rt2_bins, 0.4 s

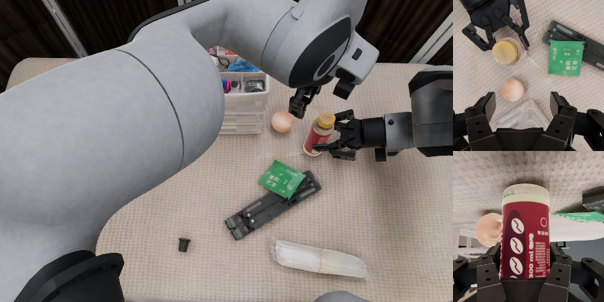R 470 -298 74, 14 90 -41, -98 17 3, 48. L 480 -228 250, -2 -9 -100, -80 60 -4, 62. Camera 140 -47 839, 37 -1 -93, -5 -100 -1

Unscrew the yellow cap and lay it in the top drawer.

0 128 128 123 128 129 128 230 124 108 111 136 127 118 70
